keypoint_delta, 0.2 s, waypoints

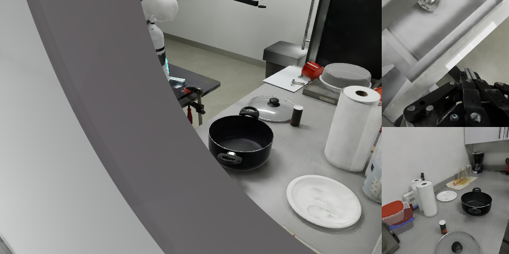R -325 834 916, -29 95 14, -11 -18 98, 0. Camera 781, 0 56 83, 100 0 0

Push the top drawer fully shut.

R492506493492499491489498499
